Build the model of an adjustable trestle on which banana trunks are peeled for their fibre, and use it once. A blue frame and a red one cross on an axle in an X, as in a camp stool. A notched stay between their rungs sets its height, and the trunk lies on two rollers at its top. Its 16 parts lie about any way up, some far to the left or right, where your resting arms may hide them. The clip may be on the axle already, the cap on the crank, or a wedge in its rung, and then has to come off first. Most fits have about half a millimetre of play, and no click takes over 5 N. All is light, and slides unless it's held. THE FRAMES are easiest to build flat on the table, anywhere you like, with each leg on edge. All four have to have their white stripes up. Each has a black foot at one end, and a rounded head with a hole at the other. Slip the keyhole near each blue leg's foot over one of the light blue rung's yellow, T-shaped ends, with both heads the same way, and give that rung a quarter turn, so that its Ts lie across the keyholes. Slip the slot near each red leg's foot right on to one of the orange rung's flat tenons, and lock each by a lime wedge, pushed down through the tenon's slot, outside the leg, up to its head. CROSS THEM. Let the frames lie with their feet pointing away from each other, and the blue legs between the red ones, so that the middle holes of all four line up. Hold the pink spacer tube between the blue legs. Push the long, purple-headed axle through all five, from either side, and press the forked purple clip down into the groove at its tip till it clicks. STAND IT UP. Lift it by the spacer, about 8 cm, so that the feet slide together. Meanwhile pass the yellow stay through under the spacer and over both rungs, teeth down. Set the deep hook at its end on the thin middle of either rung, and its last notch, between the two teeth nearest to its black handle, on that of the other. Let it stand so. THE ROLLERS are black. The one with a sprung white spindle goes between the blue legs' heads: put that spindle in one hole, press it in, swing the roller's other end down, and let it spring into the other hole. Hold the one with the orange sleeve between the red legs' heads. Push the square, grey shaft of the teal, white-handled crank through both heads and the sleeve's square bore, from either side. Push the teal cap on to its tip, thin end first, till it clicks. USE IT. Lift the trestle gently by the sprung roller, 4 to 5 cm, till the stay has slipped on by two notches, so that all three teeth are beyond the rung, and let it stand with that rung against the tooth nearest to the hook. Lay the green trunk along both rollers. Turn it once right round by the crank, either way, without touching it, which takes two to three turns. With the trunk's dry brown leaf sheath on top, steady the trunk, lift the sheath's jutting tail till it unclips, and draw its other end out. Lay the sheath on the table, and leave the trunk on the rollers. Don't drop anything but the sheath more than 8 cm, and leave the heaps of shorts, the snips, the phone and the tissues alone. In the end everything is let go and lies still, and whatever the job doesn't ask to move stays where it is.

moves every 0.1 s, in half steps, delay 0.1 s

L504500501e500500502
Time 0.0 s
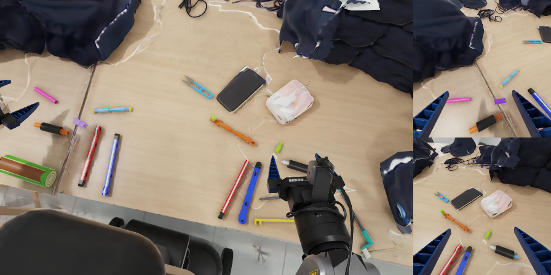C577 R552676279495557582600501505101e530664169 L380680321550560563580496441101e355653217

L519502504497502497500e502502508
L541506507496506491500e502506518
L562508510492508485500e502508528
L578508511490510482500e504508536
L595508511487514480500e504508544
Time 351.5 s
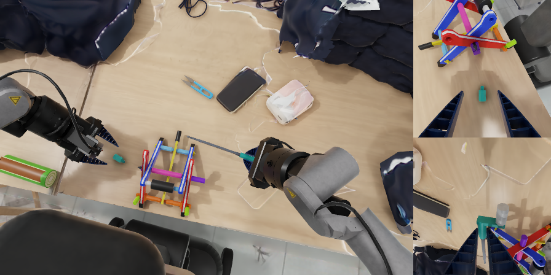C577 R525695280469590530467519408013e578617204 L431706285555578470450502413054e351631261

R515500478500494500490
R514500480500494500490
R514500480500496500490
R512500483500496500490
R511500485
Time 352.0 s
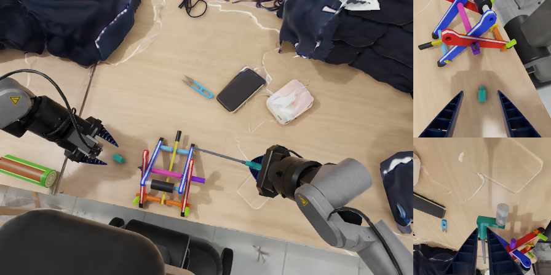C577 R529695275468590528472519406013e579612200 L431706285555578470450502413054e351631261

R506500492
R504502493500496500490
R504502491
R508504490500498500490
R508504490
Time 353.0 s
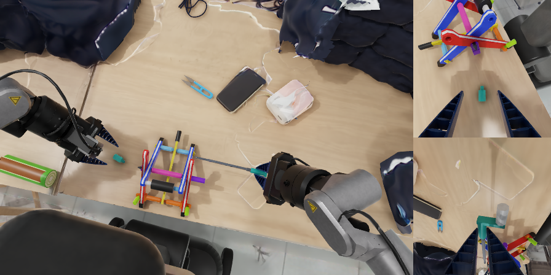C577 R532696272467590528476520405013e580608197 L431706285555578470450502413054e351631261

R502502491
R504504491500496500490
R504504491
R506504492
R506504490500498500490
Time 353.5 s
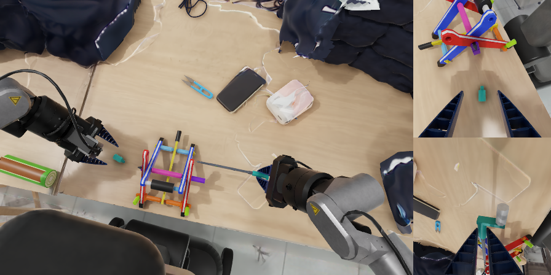C577 R533697270467590527478521405013e580606196 L431706285555578470450502413054e351631261

R504504493
R503502497
hold
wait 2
L494504501498500499500e500498500
L480512501494500499500e501494504
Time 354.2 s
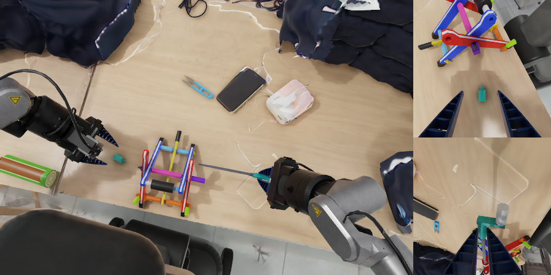C577 R534697269466590527479521404013e580605195 L431706285556577470450502413054e351631261

L457526502488498503500e501488512
L438534508482496504500e504482518
L418536519482492504500e505476519
L401532533489486505500e503472520
L386528547493482506500e500468516
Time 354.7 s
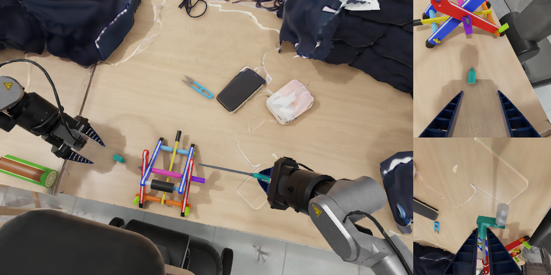C577 R534697269466590527479521404013e580605195 L414714288557574463455491411054e351626265

L378518559499480506500e502470518
L374508568508478508500e501468514
L377498572514478509500e498470509
L388490565516482509500e499474506
L412486553516488507500e499480504
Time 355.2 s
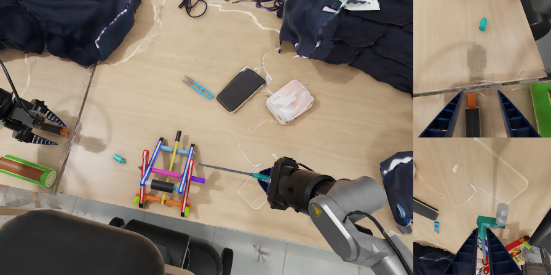C577 R534697269466590527479521404013e580605195 L383715305558579480472496404054e351619268

L444488534510492506500e499488502
L478494513503496503500e500494500
L497498503
hold
hold
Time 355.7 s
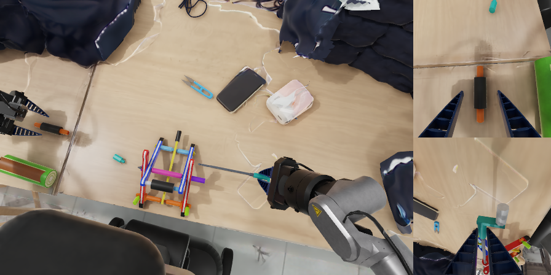C577 R534697269466590527479521404013e580605195 L376714309557581485475499403054e351618268

hold
L500512502502500500490
L500524502502500500490
L505534497498502499495
L507534494
L507528496
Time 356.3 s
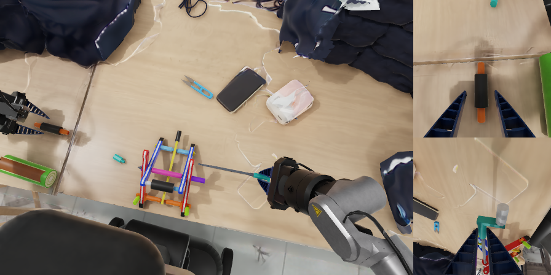C577 R534697269466590527479521404013e580605195 L375719309557581485475500403045e353622269

L507526496
L505532495
L505536495
L507526494
L507514494500500500460
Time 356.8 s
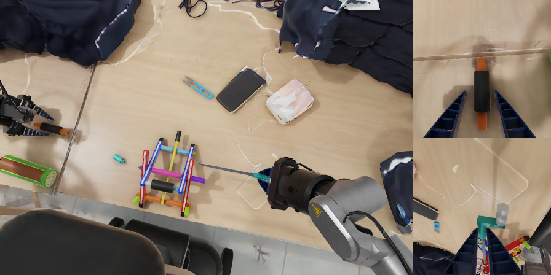C577 R534697269466590527479521404013e580605195 L376725310557581485475500403045e357627271

L505508495500500500460
L501502496498500500470
L501502496498500500474
L501502498500500500474
L502502500500500500474
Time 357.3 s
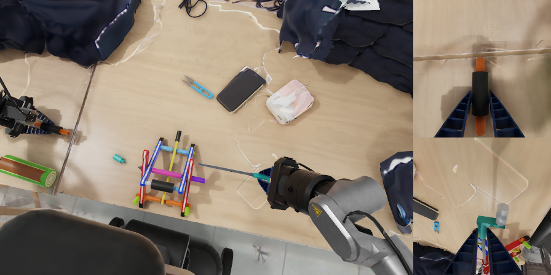C577 R534697269466590527479521404013e580605195 L376725309557581485475500403026e356627270

L501454498
L501408498
L495384503
L501386506
L501384506
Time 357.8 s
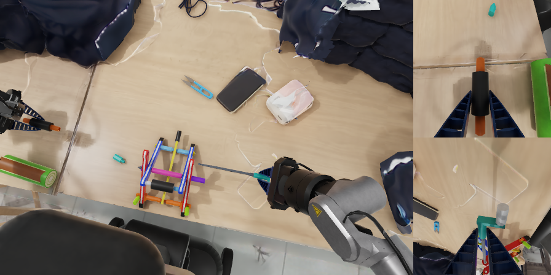C577 R534697269466590527479521404013e580605195 L376705308556581485476499403026e349612267

L501384504
L501432504
L501478504
L504498499
hold
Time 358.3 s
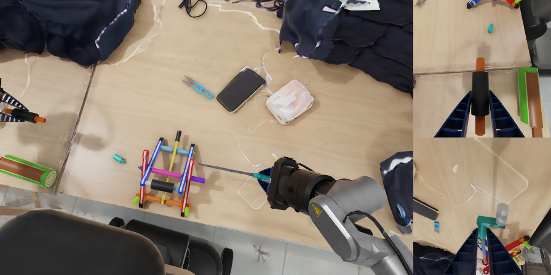C577 R534697269466590527479521404013e580605195 L376691309557581485475500403026e347601263

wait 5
L502500500e500500500
L514502497498500499490e500504502
L527504492494502499490e503508505
L542508488489504498490e506512509
L562510484489506496490e508516515
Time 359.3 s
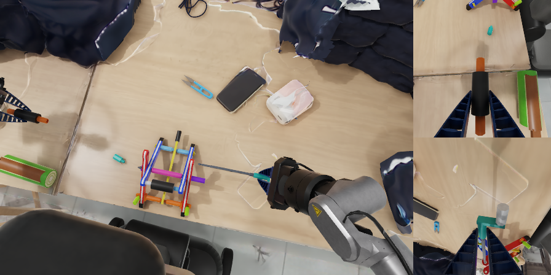C577 R534697269466590527479521404013e580605195 L380691308556581482475496403026e347602264

L572508483487506499490e509516514
L580506481487506499490e510518516
L589504477487508499490e512520518
L593502474488508501490e515522519
L597498473488510503490e517522521
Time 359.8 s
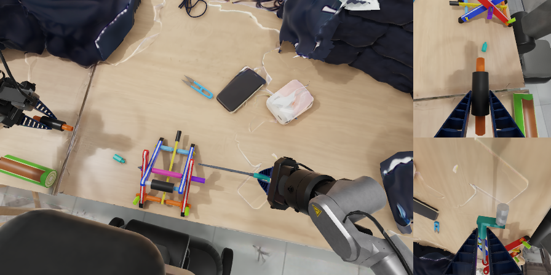C577 R534697269466590527479521404013e580605195 L399692302554579470472484405026e350606268

L598496473491510504490e518524523
L600490471495510503490e520524522
L598486471497508505490e520524522
L598484471499506504490e522524524
L598480473503506503490e524526523
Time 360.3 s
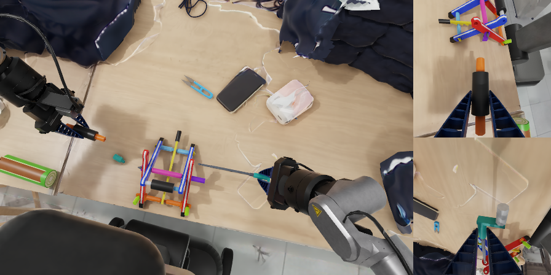C577 R534697269466590527479521404013e580605195 L422690296547581464469476408026e354611273

L597476473505506503490e526526523
L595470474506504501490e526524523
L590466473508502500490e525522521
L587464476512500497490e525522519
L585462476513498495490e524520517
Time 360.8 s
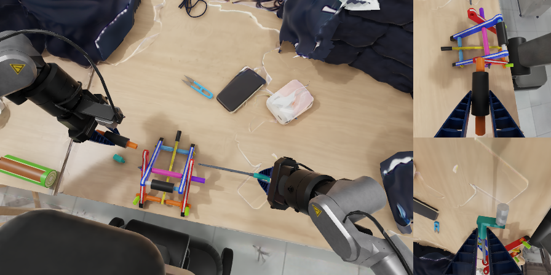C577 R534697269466590527479521404013e580605195 L444683290544584469470481406026e360616278

L581458477513496493490e526518516
L577456476512496491490e526518516
L569456478512496489490e524518515
L562456477510496489490e524516513
L557458479507494488490e524514513
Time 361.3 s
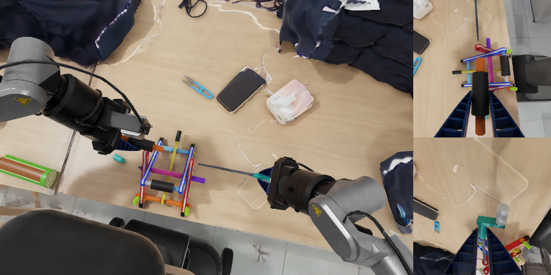C577 R534697269466590527479521404013e580605195 L460673286550585481476492403026e365620281

L551460480507496488490e519512510
L543466482506496490490e518510508
L535470484506496490490e516510507
L524478488504498493490e509508504
L516488490e507506503
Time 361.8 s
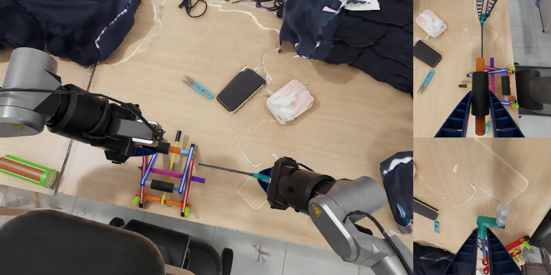C577 R534697269466590527479521404013e580605195 L470664283557581490482500402026e369622283

L509494494e504504501
L507496494
L505498495
L505498495
L505500495
L505500495
L503500495
hold
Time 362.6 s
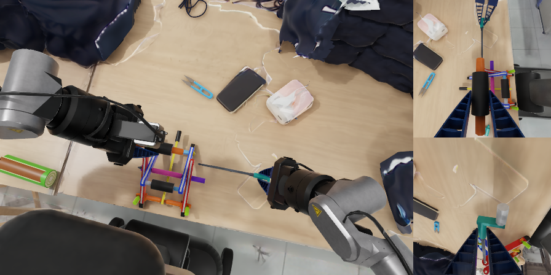C577 R534697269466590527479521404013e580605195 L471664282558581489481501402026e370623284

hold
hold
L503516503500500498490e497512495
L507560511498498499490e494534485
L504614509e494556475
L496644499e489568463
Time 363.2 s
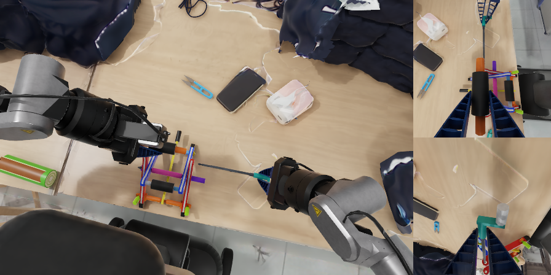C577 R534697269466590527479521404013e580605195 L473672284559580490481502402026e370627282

L488638484497500503490e489564461
L490596482e493542471
L495542487e497518486
L497510497
hold
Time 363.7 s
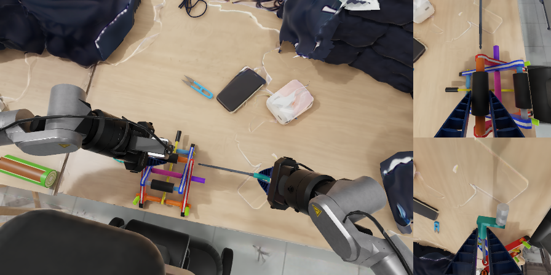C577 R534697269466590527479521404013e580605195 L471694282558580489482500402026e369638276

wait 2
L500504502500502498490
L500508502
L499510502
L500510500
L500510500
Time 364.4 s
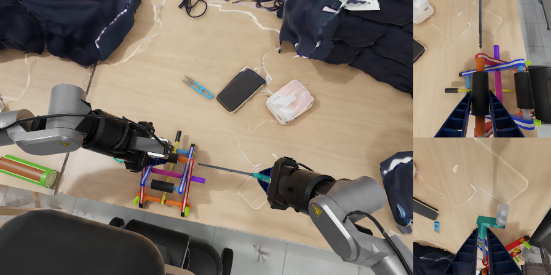C577 R534697269466590527479521404013e580605195 L472696282559580488481500402026e368638275

L500510498
L500510498
L500510500
L500510500
L500510500
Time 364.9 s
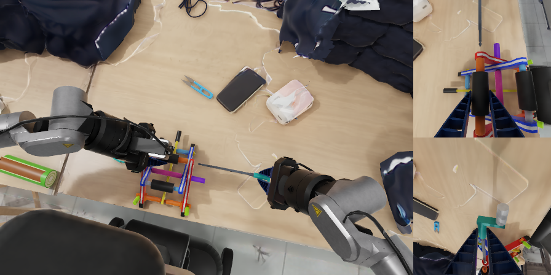C577 R534697269466590527479521404013e580605195 L472698282559580488481500402026e369639275

L500510500
L500508500
L500510500
L500510500
L498510499
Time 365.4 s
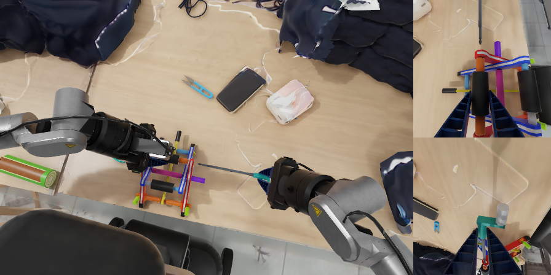C577 R534697269466590527479521404013e580605195 L472700282559580488481500402026e369640274

L500506500
hold
hold
hold
R498502499
R494506499500500498490
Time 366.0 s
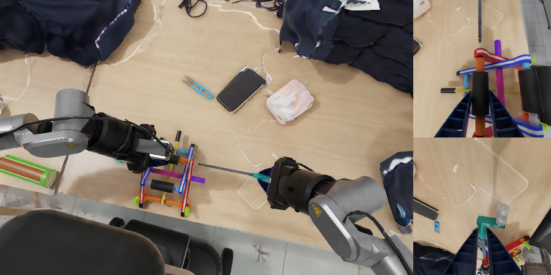C577 R534697269467590527479521405013e580606195 L472701282559580488481500402026e369641274

R491508498
R489504498
R494500499
R494500501
R496500501
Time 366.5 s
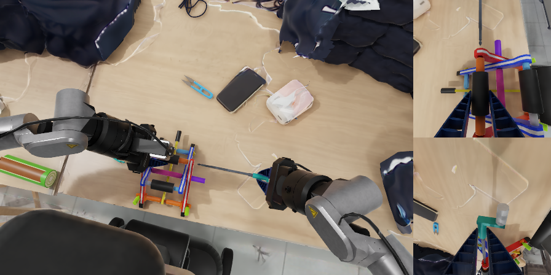C577 R533698269467591527479521405013e580606196 L472701282559580488481500402026e369641274

hold
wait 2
R494500501
R492500502
R490500502
R490500502
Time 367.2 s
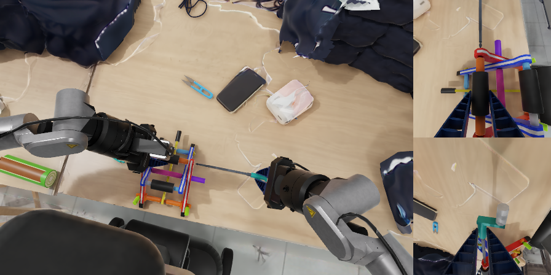C577 R532699269467591527479521404013e580607196 L472701282559580488481500402026e369641274

R490500500
R490500502
R490500502
R490500502
R490500502
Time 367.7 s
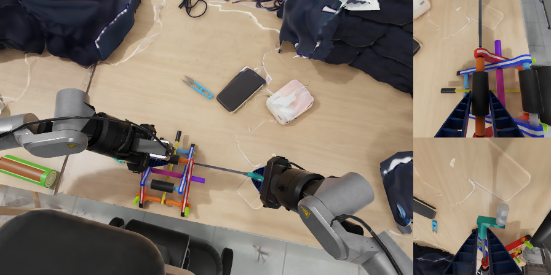C577 R530699270467591527479521404013e579609197 L472701282559580488481500402026e369641274

R490500502
R488498503
R490500502
R490500502
R490500500
